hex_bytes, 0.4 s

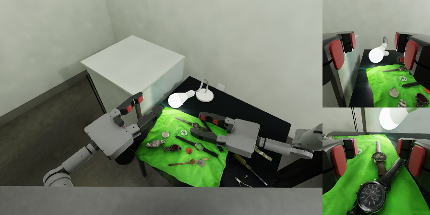R 199 717 482, -82 26 51, 53 1 85, 106. L -58 539 479, 68 -2 73, 73 1 -68, 106. Base. Camera 760, 0 77 64, 100 1 0

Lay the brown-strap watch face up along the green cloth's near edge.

7C87FB808800800800010800800800800800800009800800800
